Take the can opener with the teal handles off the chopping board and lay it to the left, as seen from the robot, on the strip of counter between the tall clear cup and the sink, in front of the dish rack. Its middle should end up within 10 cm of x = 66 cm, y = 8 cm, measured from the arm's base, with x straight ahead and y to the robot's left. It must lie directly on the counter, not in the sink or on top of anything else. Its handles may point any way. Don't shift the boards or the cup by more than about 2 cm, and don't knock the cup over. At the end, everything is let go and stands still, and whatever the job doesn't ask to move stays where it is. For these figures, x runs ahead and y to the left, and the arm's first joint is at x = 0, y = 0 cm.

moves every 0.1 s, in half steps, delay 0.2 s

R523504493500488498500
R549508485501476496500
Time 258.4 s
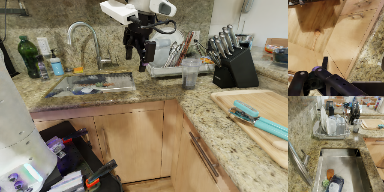C527 R490533370479596517447474580089e403431304

R574512476501466494500
R595514471499460492500
R605516471499458492500
R609516473497456492500
R609516473497454492500
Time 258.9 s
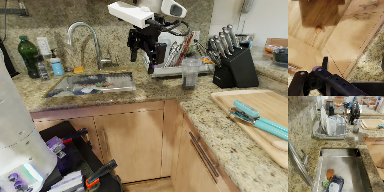C527 R497535366479596516434474571089e408431308

R609516473497454490500
R609514473497454490500
R609514471497454490500
R609512471497454490500
R609512471497454490500
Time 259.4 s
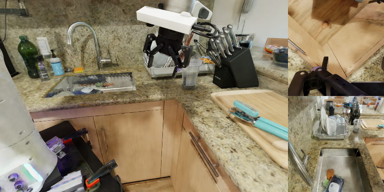C527 R513538362480597512417477551089e420430316

R609512471497454492500
R609514471497454492500
R609514473499454492500
R607514473499454492500
R609512473501456492500
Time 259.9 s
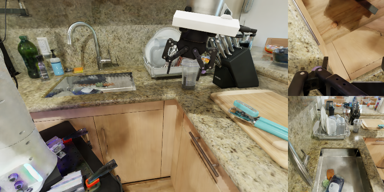C527 R530541356484598506405483525089e432433325

R609512473501456492500
R609512475503456492500
R609512475503456492500
R610512477503456492500
R610512477503456492500
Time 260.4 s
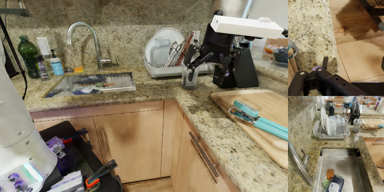C527 R546544351487599502401487498089e443438332

R610514479503456492500
R610514479503456492500
R608514481503454492500
R608512481505454493500
R609512483505456491500
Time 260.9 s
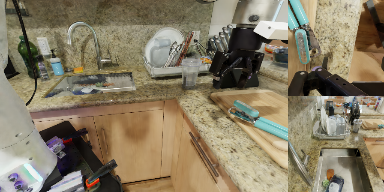C527 R563546345492600499404492472089e454445336

R607512483505456493500
R582508490505468495500
R576506493505470495500
R567504495505474497500
R563502497505474497500
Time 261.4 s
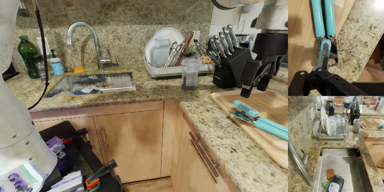C527 R579549340497600498414496449089e464453337

R553500497505478497500
R545500498504484499500
R538498499506488499500
R534496501506492501500
R532496501506492501500
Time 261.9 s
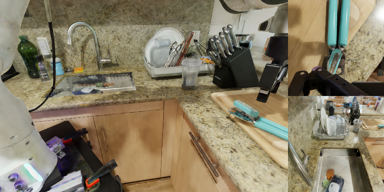C527 R587551338500600497421498438089e470458336

R530496500506494501500
R530498502506494501500
R528498502506494501500
R521496505506496501500
R517494506506496501500
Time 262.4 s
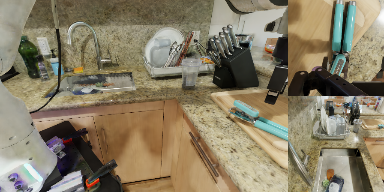C527 R591552337500600498423499436089e473462335

R511494508
R509492507
R507492507
R507492507
R505494505
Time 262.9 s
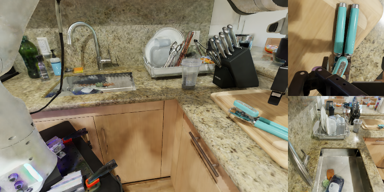C527 R593552337500600498424499435089e474463335

R504496503
hold
hold
hold
hold
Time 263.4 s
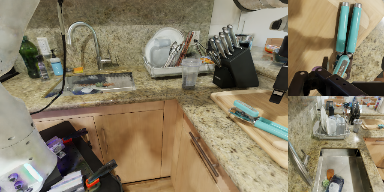C527 R594551338500600501425500434089e475464334

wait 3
R500522500498504500500
R502544502498508500500
R503572505498514500500
R507590505498518498500
R507598505498518498495
R505598505498516498495
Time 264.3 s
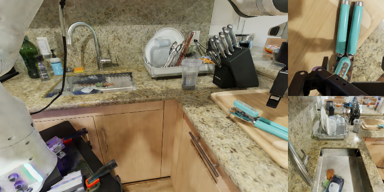C527 R594556338499600501423499436089e477466335

R504584503499512496493
R504570503499508496500
R502550500501506496500
R502536500501506496500
R502520500501506496500
